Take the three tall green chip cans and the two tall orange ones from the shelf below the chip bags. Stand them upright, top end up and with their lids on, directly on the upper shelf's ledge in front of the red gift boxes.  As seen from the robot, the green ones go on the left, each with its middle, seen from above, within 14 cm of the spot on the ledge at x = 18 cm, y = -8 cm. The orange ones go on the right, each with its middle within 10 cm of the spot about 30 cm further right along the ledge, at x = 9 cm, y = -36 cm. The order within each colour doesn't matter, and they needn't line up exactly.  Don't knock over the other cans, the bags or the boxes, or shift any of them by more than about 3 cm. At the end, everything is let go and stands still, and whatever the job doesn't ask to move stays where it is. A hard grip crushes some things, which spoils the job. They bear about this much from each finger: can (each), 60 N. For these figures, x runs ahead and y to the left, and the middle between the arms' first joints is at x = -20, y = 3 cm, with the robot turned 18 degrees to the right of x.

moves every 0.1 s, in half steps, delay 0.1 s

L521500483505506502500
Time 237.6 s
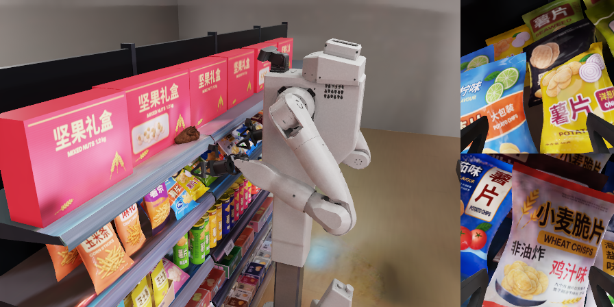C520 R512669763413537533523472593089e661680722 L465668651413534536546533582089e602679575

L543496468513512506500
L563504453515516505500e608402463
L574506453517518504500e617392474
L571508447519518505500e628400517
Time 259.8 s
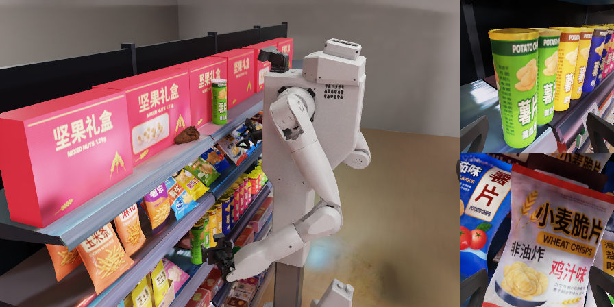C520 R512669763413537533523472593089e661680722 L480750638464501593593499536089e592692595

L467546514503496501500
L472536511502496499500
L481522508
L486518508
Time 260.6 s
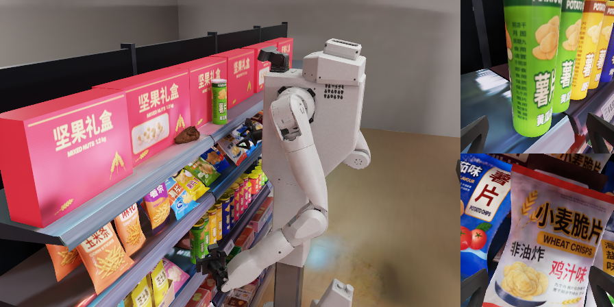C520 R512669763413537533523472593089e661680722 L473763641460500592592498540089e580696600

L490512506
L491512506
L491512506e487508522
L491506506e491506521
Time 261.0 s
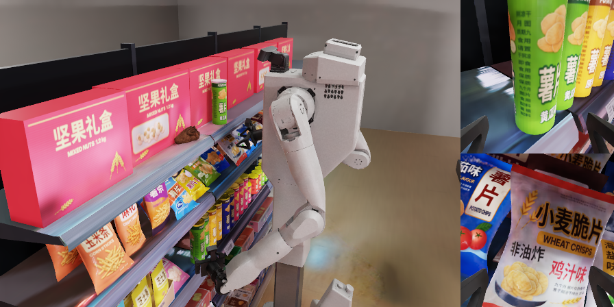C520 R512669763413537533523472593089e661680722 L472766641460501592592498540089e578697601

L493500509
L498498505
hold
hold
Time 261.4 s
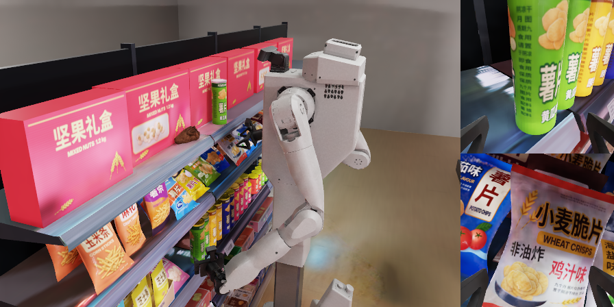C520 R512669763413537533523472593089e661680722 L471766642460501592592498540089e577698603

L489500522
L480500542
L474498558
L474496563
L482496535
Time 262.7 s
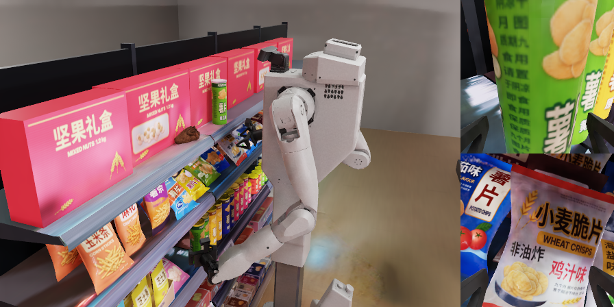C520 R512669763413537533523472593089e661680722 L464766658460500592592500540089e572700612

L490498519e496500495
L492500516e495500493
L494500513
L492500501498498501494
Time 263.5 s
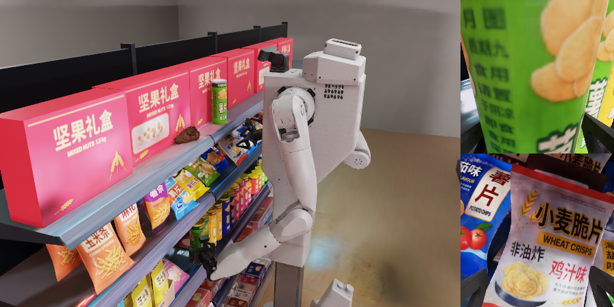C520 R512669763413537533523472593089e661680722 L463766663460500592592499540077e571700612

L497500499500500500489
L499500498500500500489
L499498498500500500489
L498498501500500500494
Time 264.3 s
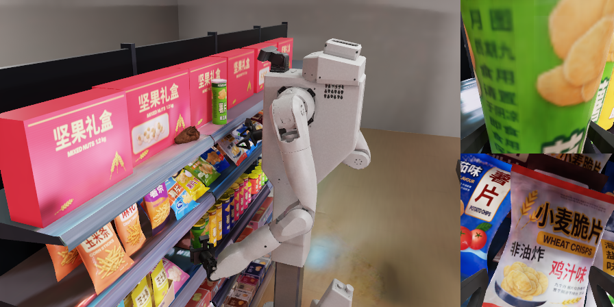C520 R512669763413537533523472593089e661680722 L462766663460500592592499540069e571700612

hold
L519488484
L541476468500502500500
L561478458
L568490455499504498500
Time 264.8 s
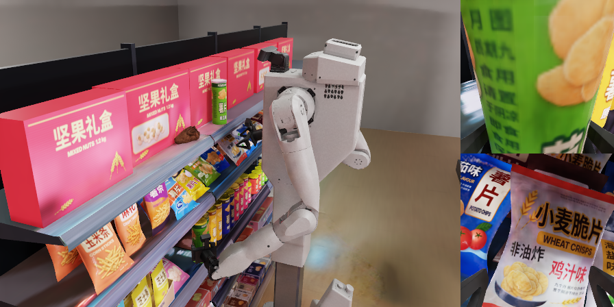C520 R512669763413537533523472593089e661680722 L466763660460500592592499540069e575699610

L568490460
L562486462500506500500
L557474464e549478461
L556468467501506502500
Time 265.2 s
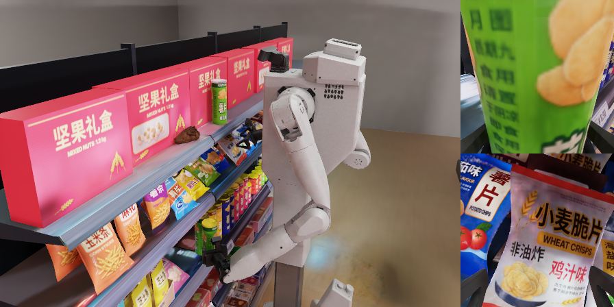C520 R512669763413537533523472593089e661680722 L479761652464501593593498536069e586695604

L556446473501506502500
L557430481500508500500
L542404496500506500500
L526390507500506500500
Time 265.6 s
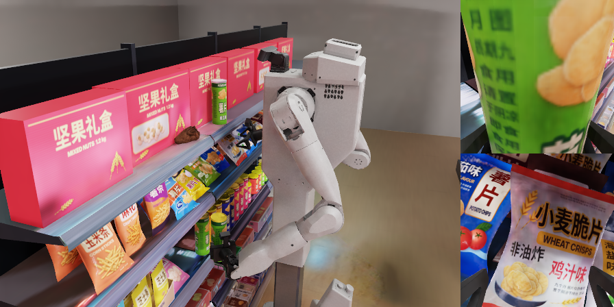C520 R512669763413537533523472593089e661680722 L489750648468500595595499532069e597690597

L517382515501506502500
L509380518501506502500
L508380519501506502500
L509380516501506502500
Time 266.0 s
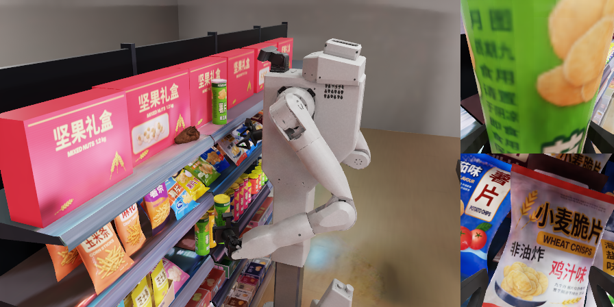C520 R512669763413537533523472593089e661680722 L492727651473501596596499527069e606684592

L509380518501506502500
L509382518501506502500
L509382518503506501500
L509380518503506501500
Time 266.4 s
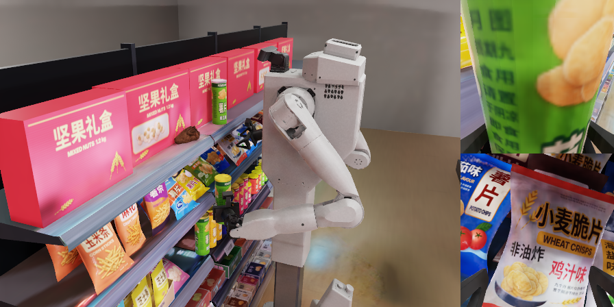C520 R512669763413537533523472593089e661680722 L493704654477501597597499523069e611680588

L510380520501506502500
L508380520501506502500e505498502
L508380520501506502500e499504507
L508378520503506503500
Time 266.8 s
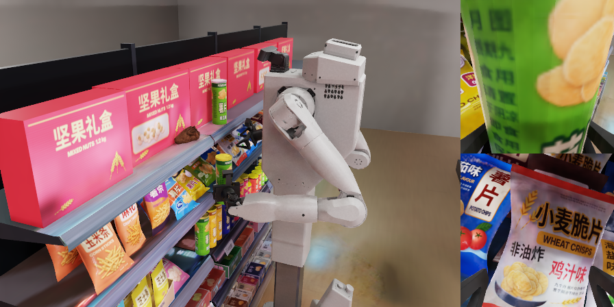C520 R512669763413537533523472593089e661680722 L494682657481502598598498520069e611678585

L509376522503506503500
L508378520502508504500
L506378521502508504500e458524498
L507376523502508504500e447532502
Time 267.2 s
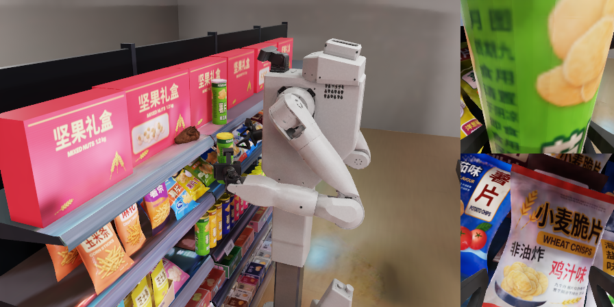C520 R512669763413537533523472593089e661680722 L496659660485502599599498515069e607680584

L507374523503506503500
L511376521503508503500
L508378520502506504500
L509378522500506506500
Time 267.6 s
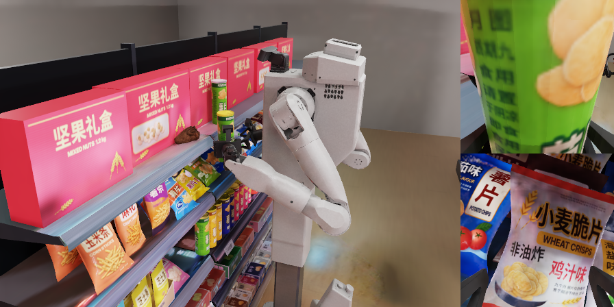C520 R512669763413537533523472593089e661680722 L497636664489501599599496511069e594687584

L507378527500506506500
L505376533502506506500e324534496
L491396547502498504500e330526502
L485412560500492504500e333520514
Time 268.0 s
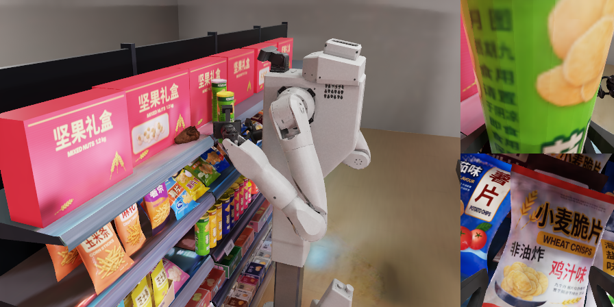C520 R512669763413537533523472593089e661680722 L496617668490500600599497510069e572693584

L478440574500486504500e364514521
L471460578500480504500e388508517
L469480577500480504500e417504519
L471492568500482504500
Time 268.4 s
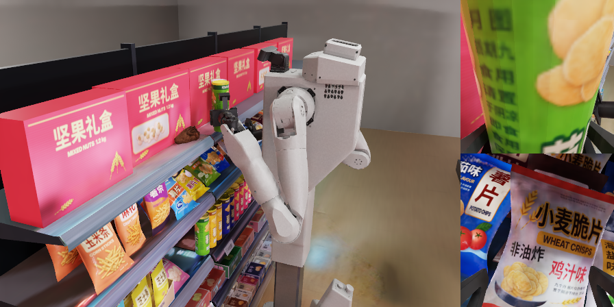C520 R512669763413537533523472593089e661680722 L490609681479501598598497521069e552696587

L470498560502482504500
L469498556503480501500e457504528
L480496536503488501500e461494499
L487496531501494502500
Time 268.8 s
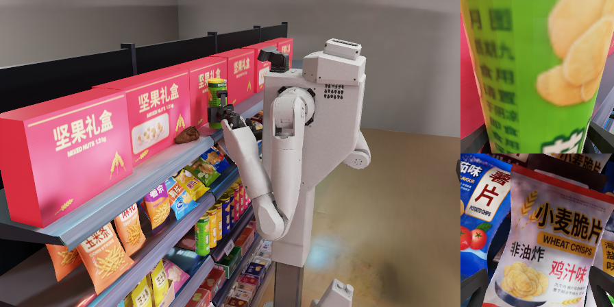C520 R512669763413537533523472593089e661680722 L485610693467502594594498534069e543697593

L482494531502488504500
L485496536503490501500e464498512
L488494524503494501500e460488486
L493502516500496504500
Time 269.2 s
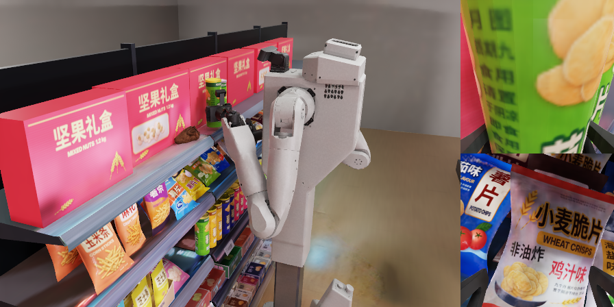C520 R512669763413537533523472593089e661680722 L482610700461502592592498539069e538697595

L491506510502494504500
L496508510e485486469
L497510510502498499500e476482458
L497512508
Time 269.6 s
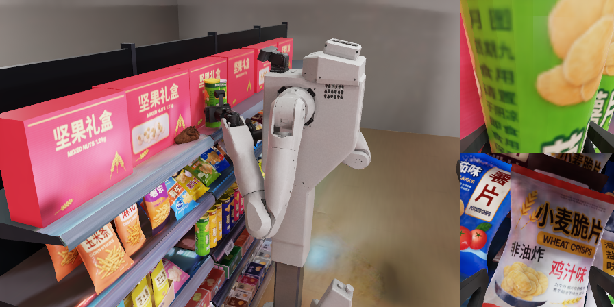C520 R512669763413537533523472593089e661680722 L480612702458501591591499542069e534695591

L492508507501496502500
L495504509e479486476
L499502507e469480467
hold
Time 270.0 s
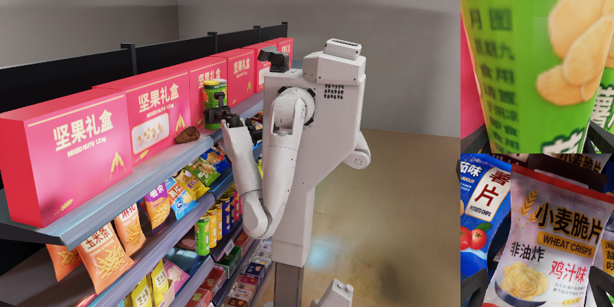C520 R512669763413537533523472593089e661680722 L479614703456500590590499544069e531693586

hold
hold
hold
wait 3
L500498500500498500522
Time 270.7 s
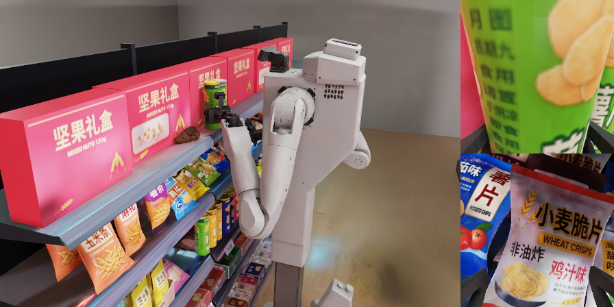C520 R512669763413537533523472593089e661680722 L479614703457501590590500543069e529691582

L500500500500498500522
L500500500500500500514
hold
hold
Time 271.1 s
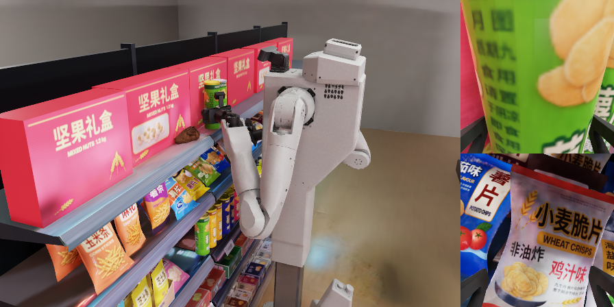C520 R512669763413537533523472593089e661680722 L479614703456500590590499544089e530690582

hold
L513502473
L526502446
L536508434497504499500e544452385
L540514439497508497500e548436373
L540514434496516500500e559422364
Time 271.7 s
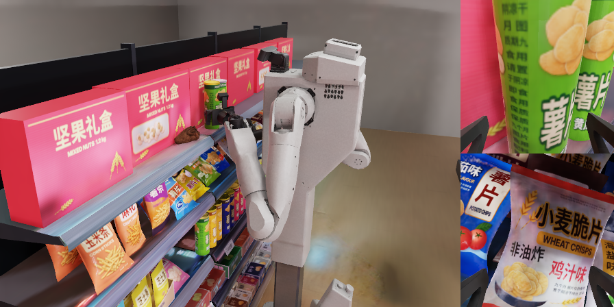C520 R512669763413537533523472593089e661680722 L483613694457499590590499543089e536686571

L542518429496520500500e585416369
L552522425497530497500e610412378
L555522417497534499500e629410387
L560526409497540499500e648408397
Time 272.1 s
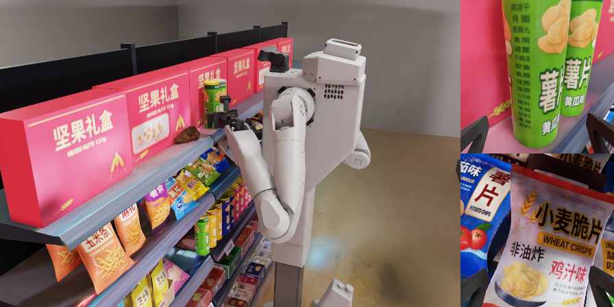C520 R512669763413537533523472593089e661680722 L487614685464500593593500536089e545677555

L566530398497544499500e662408411
L565548394497544499500e679416430
L565562389497544499500e689424449
L555586396497538497500e692438474
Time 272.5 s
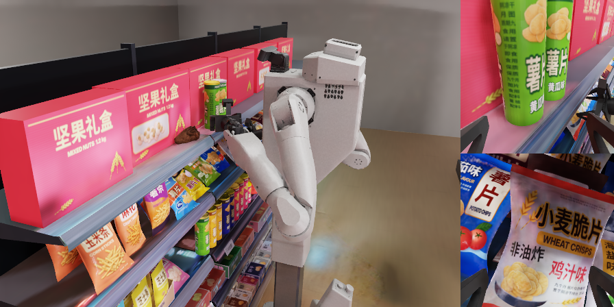C520 R512669763413537533523472593089e661680722 L493615678477499597597500523089e558671547

L545606404497532497500e690452494
L533622417495522498500e678466514
L522632433495512498500e662480532
L511632448497504497500e638492543
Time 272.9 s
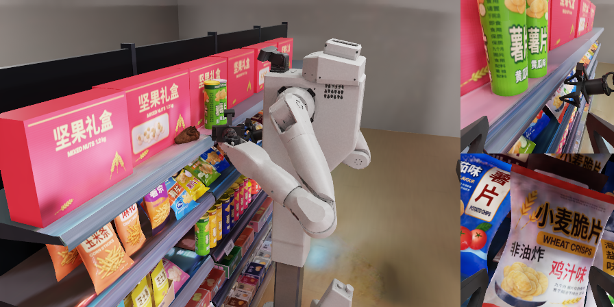C520 R512669763413537533523472593089e661680722 L498626668490499599599501510089e577667546

L501618465e606502548
L495590483500496494500
L494568490
L498570490500498500500e541516544
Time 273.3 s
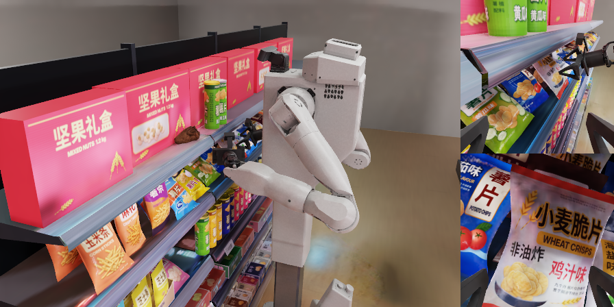C520 R512669763413537533523472593089e661680722 L498647662490501600600500510089e596667554

L495578489e549522556
L494574490503494497500
L491572489502494499500
L494572490e525516540
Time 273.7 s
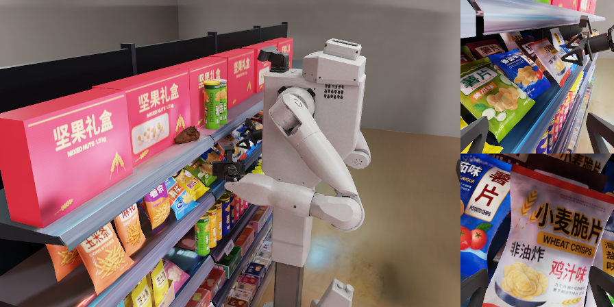C520 R512669763413537533523472593089e661680722 L497661661488500599599499512089e602669561

L495576489499498498500e526520548
L493572492503494497500
L493570492
L496572491
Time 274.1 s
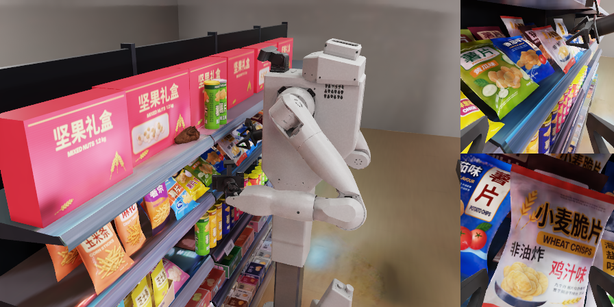C520 R512669763413537533523472593089e661680722 L497676659486500599599499514089e606672568

L494572491500498500500e511520539
L494572491e512522547
L493570494502494499500
L495572493
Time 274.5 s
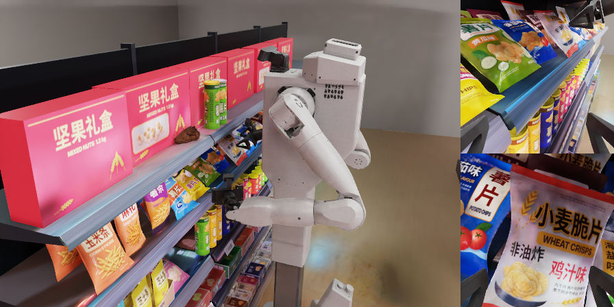C520 R512669763413537533523472593089e661680722 L496690657485500599599499515089e607675573

L494572491
L494572491500498500500
L493572492e497522536
L495572493500498500500e496522538
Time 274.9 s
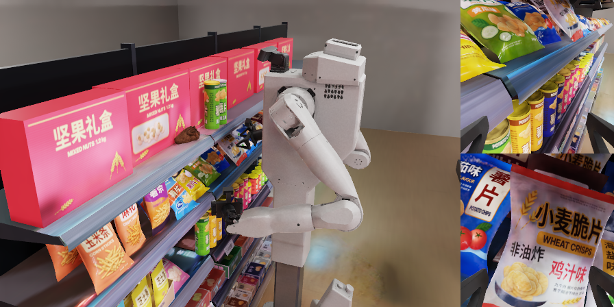C520 R512669763413537533523472593089e661680722 L495705655484501599599499516089e606677577

L491572495502494499500
L489570494
L489572494
L486570497500498500500
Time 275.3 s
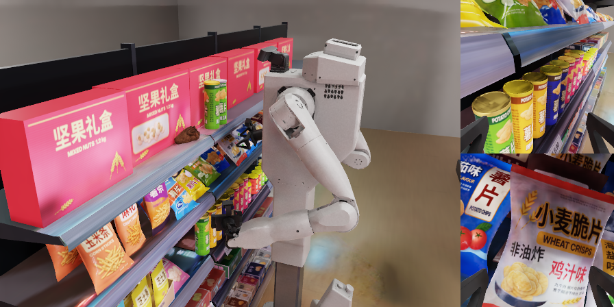C520 R512669763413537533523472593089e661680722 L494719653482500598598499518089e604681582

L483570500500496500500
L479570502
L476570505500496500500
L469564508
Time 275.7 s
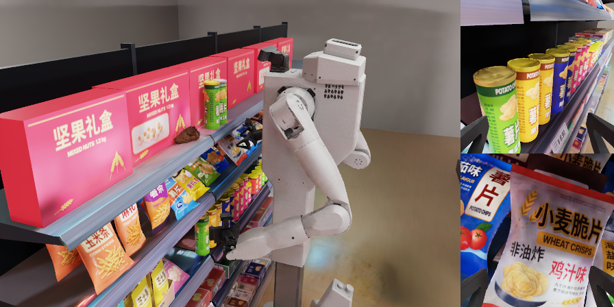C520 R512669763413537533523472593089e661680722 L491733653480501598598499520089e599686586

L465562510500494500500
L458560513500494500500
L455558516502494499500
L456550518
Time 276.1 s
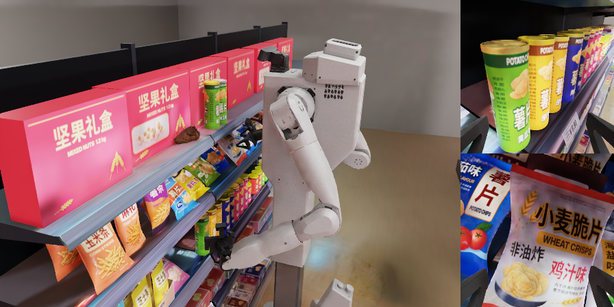C520 R512669763413537533523472593089e661680722 L485746654477501597597498523089e591691591

L459538517501496502500
L466532512
L481518508500496500500
L488516507
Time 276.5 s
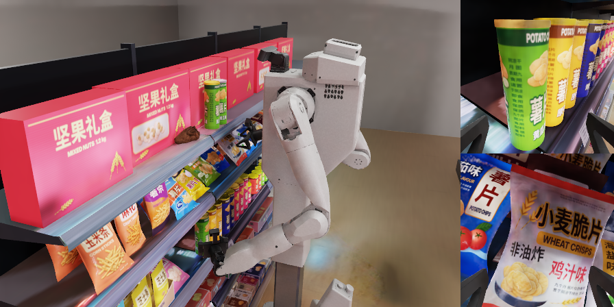C520 R512669763413537533523472593089e661680722 L478754657475500597597499525089e583695595

L490518506
L485520506
L483512507501498502500
L488510507
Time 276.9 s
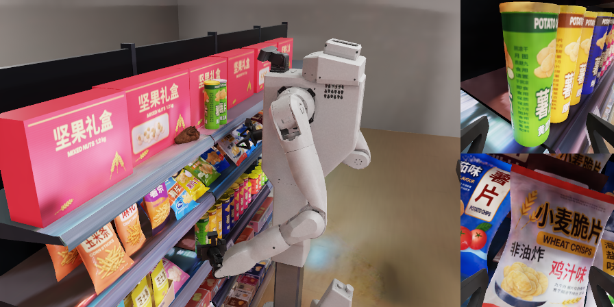C520 R512669763413537533523472593089e661680722 L476757657474501596596499526089e580696597

L491512506
L491514506
L490512506
L491504506
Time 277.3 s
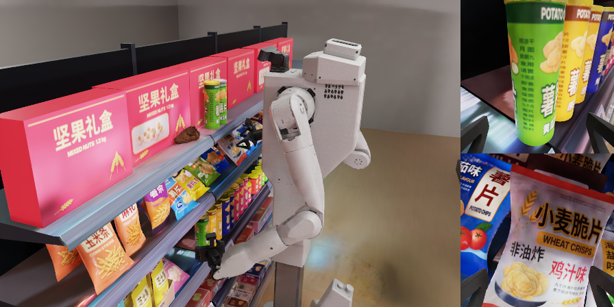C520 R512669763413537533523472593089e661680722 L474760658473501596596499527089e577697598

L497500503
hold
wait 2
L492500529
L486502557
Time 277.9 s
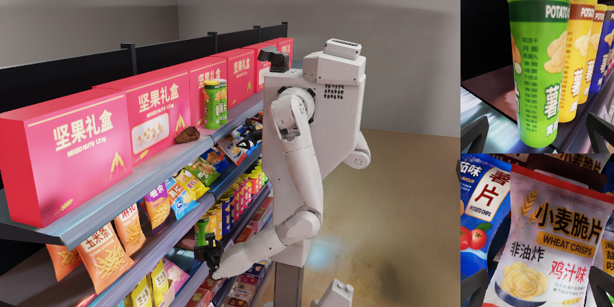C520 R512669763413537533523472593089e661680722 L473760659473501596596499527089e576697599

L488498550
L485494547
L484498541
L483500539
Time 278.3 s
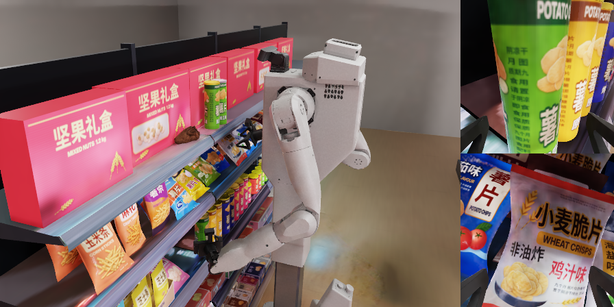C520 R512669763413537533523472593089e661680722 L471760669474500597597500526089e574699604

L486498525
L491498525
L493502520
L493502520
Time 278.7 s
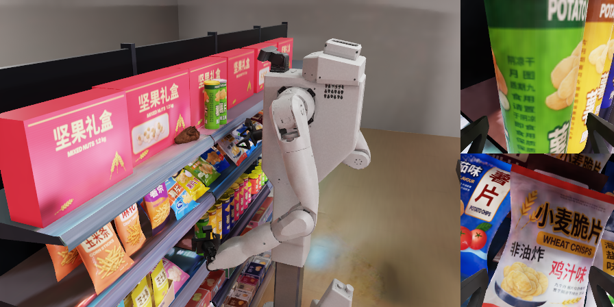C520 R512669763413537533523472593089e661680722 L469759674473500596596500527089e573699607

L494500522
L492500518
L493500516
L493500516
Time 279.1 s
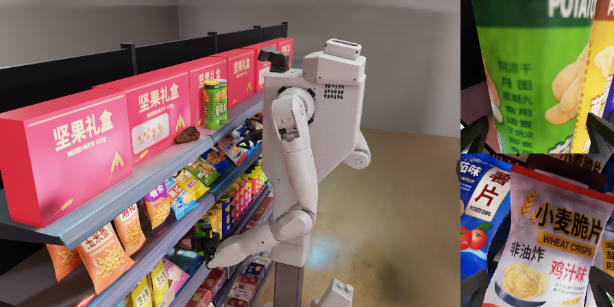C520 R512669763413537533523472593089e661680722 L468760678473500596596500527089e572700609

L493500516
L496500510
L497500503500498500494
L498502501499498498494
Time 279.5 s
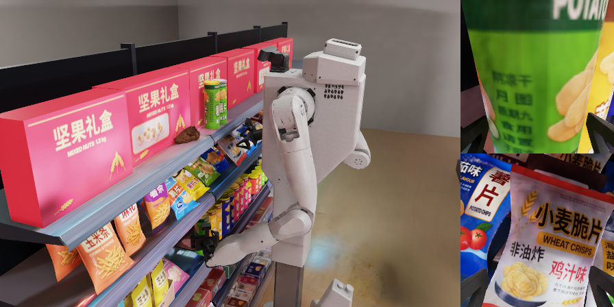C520 R512669763413537533523472593089e661680722 L467759680473500596596500527088e571700610

L500502500499498498489
L500502500500498500489
L500502500500500500489
L500502500499500498489
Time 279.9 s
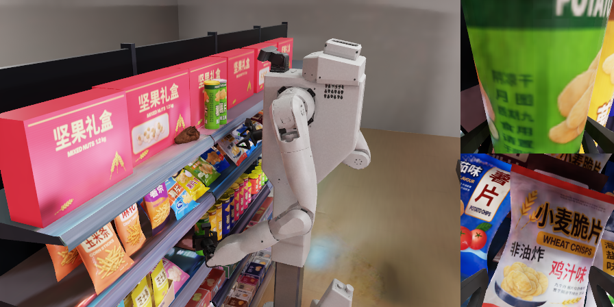C520 R512669763413537533523472593089e661680722 L467760680473500596596500527072e571700611

L499500498500500500489
L499500498500500500489
L500500500500500500494
L500500500500500500494
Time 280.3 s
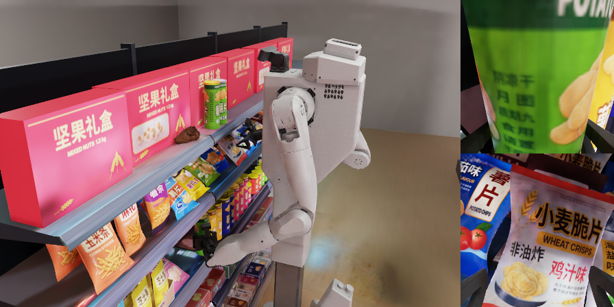C520 R512669763413537533523472593089e661680722 L467760680472500596596500528069e571700611

L500500500500500500494
L500500500500500500505
hold
hold
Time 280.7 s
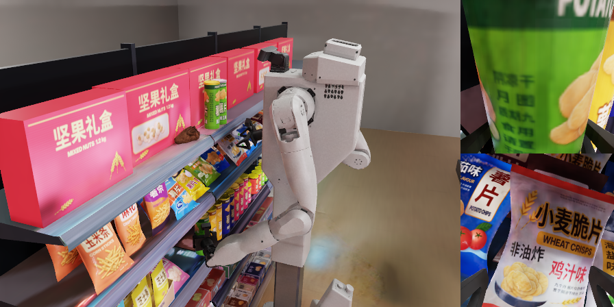C520 R512669763413537533523472593089e661680722 L467760680472500596596500528069e572700610

L521486483
L543474468500502500500
L564480461500504500500
L566490456499504498500
L562488456500504500500
